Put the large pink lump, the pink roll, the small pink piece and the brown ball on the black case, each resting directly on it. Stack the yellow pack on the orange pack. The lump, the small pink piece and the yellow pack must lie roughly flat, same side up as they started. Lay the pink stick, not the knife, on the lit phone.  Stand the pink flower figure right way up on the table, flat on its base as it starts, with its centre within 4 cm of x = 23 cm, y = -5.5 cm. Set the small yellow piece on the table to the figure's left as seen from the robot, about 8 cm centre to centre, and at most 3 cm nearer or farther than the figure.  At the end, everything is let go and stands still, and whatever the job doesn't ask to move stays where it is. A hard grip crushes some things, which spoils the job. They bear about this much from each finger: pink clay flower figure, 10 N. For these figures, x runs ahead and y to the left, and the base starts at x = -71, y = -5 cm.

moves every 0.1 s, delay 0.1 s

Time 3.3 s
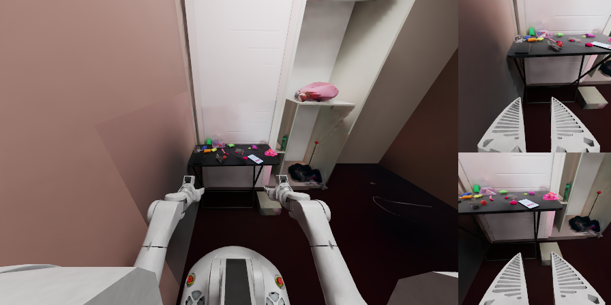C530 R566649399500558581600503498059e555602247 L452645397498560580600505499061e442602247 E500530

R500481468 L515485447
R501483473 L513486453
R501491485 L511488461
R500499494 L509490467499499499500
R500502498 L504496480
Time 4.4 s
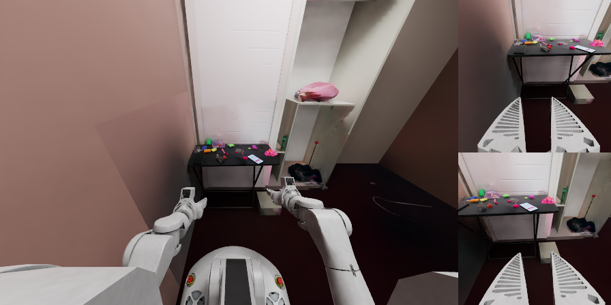C530 R566640387501558581600502497059e555602237 L460636371499559581600504499061e445599222 E500530

hold
B504498501
B509495501
B513493500
B517491500
B518489500
B519489500
B519488500
B519488500
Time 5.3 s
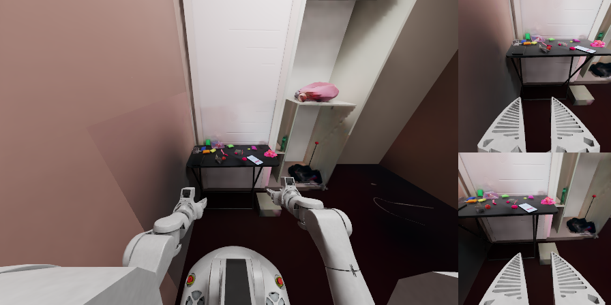C530 R564643385500558581600502499059e554605235 L458639369498559581600504500061e445602218 E500530

B519488500
B519488500
B519488500
B520488500
B520488500
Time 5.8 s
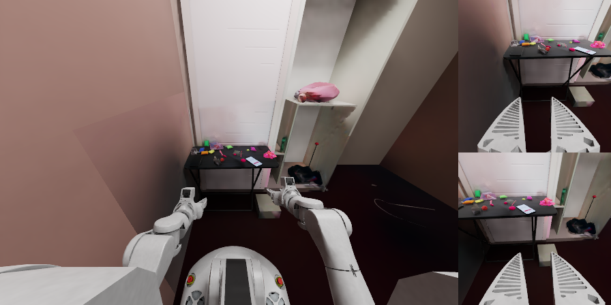C531 R563644386501558581600502498059e551606236 L457640370499559581600504499061e442603220 E500530

B520488500
B519488500
B519488500
B519488500
B519488500
